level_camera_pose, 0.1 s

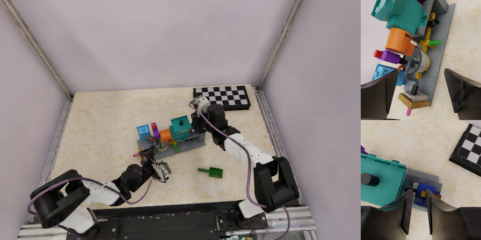R 68 813 541, -49 50 71, 83 1 56, 27. L -99 873 397, 61 22 76, 47 67 -58, 90. Camera 983, 0 83 56, 100 0 0
R517703385451550571583501556027 L475718349561522576547567442090

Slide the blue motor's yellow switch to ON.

R519704386453550573584500554026 L475718349562522576547567442090
